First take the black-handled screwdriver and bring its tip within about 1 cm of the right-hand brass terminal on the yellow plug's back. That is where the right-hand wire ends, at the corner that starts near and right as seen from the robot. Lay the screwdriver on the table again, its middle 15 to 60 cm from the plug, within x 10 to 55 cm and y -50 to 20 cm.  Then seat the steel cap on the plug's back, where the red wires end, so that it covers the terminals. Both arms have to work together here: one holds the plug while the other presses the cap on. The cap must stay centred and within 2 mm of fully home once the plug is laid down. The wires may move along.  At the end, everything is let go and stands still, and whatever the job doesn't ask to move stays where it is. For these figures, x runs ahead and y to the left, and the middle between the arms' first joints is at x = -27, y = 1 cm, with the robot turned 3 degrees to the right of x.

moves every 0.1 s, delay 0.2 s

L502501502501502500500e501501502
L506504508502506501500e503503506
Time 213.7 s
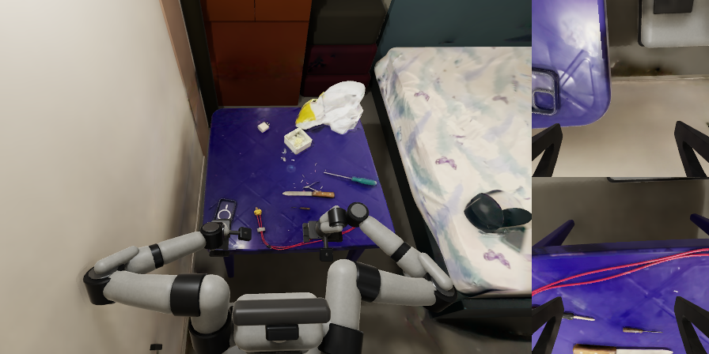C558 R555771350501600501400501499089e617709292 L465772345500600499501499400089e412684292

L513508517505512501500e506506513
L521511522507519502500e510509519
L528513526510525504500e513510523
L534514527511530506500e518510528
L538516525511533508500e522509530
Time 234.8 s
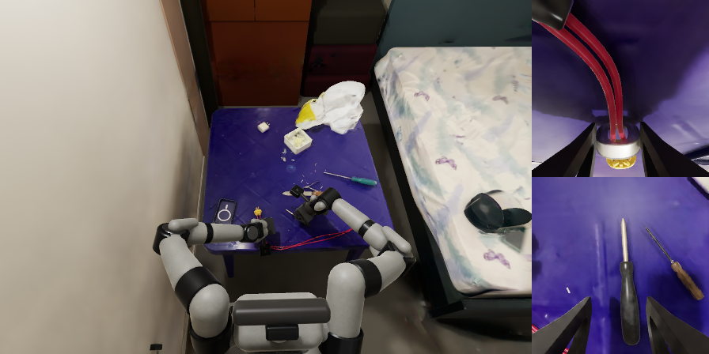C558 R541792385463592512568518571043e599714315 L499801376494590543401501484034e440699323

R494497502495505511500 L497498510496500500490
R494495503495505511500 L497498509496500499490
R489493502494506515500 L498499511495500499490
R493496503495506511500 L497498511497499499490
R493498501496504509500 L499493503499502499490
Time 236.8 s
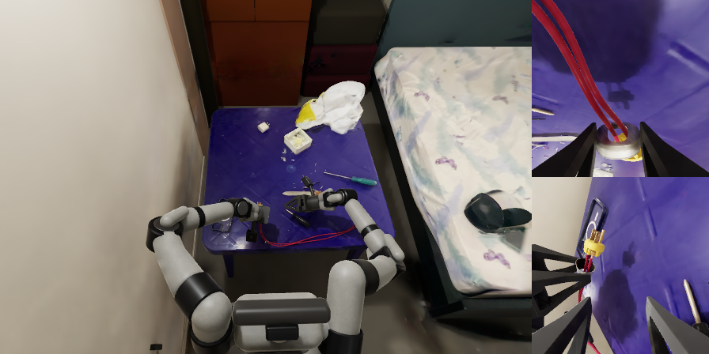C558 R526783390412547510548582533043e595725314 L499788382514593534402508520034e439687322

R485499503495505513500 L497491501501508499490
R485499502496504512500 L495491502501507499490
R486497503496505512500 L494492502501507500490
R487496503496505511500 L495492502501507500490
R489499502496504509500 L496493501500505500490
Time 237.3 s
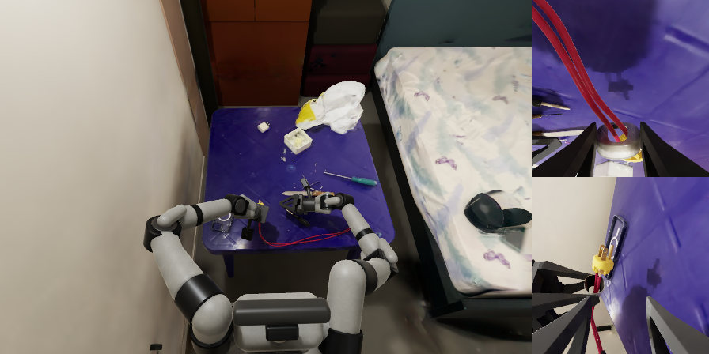C558 R520781391406531515533592522043e592730314 L499784382522592532407510534034e438684321

R490500502497503508500 L495494501500504500490
R491499503497503508500 L496494502501505500490
R491498503498503508500 L495494502501504500490
R492497502498503507500 L495495502501504501490
R492498501498503507500 L496496501501503501490
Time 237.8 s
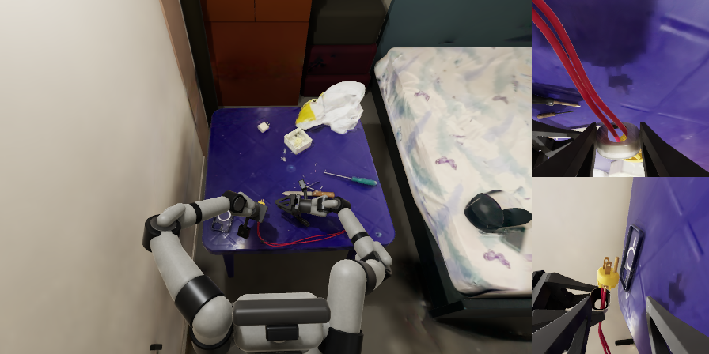C558 R516781392404520519523596515043e589734314 L499782382526592530410511543034e438683321

R494499502498503506500 L497496501501503500490
R495500502498502504500 L497496500
R495499502498502504500 L496497501
R494498502498502505500 L496498501
R494499501498502505500 L498499500
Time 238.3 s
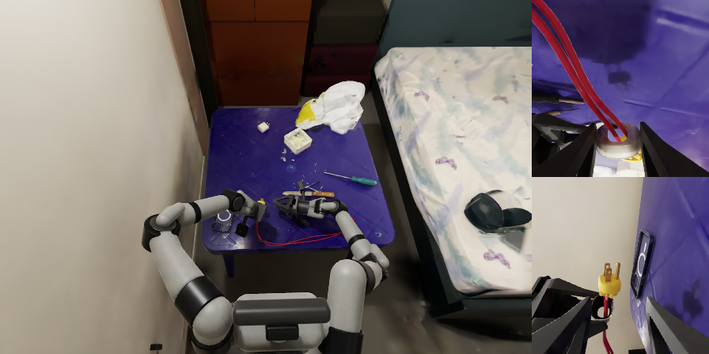C558 R513780393403511522514598511043e587737313 L499780382528591530413511548034e438682321

R494501501498503505500 L497499500
R494500502498503505500 L497499500
R494499502498502505500 L498499500
R494499502498502505500
R495499502498502506500
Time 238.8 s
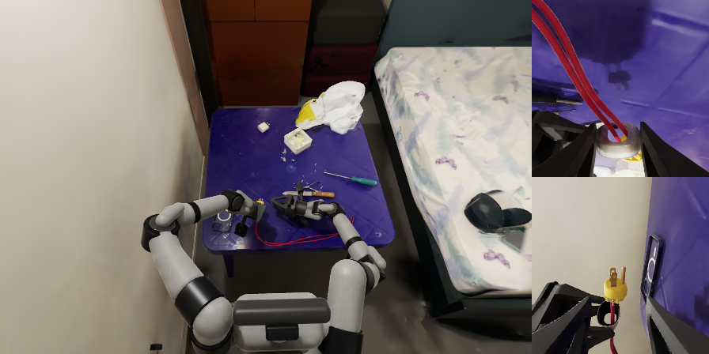C558 R511779393403505525507599508043e586739312 L498780382528591530413511548034e438681320

R495500501498502505500
R497500501499501503500
R498499501
hold
R499498501
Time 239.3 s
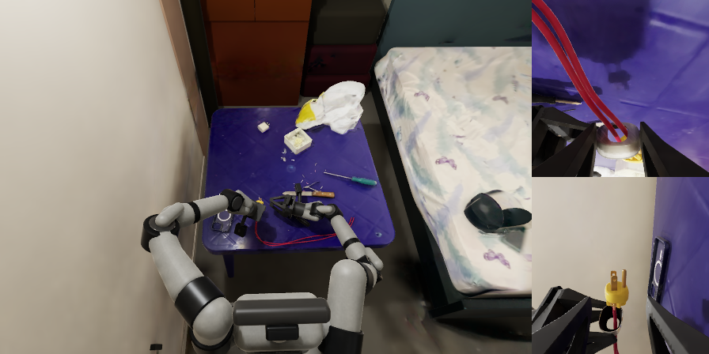C558 R509780394404501527502600505043e584740312 L498780382527591530413510548034e438681320

R500498501
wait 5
R495500502500499501500
R490500504500498502500
R487500503500496502500
R486496503500495503500
